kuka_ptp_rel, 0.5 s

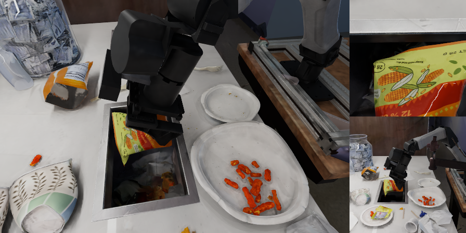R joints 24 132 113 -49 10 20, 467 190 33, 42 -1 -91, 3 -100 2, 62. Camera 472 448 355, -8 -67 -74, -99 12 0

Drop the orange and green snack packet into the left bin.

PTP_REL {A1 0.06, A2 -0.07, A3 -0.72, A4 0.86, A5 -0.11, A6 -0.23}
GRIP(40.2)
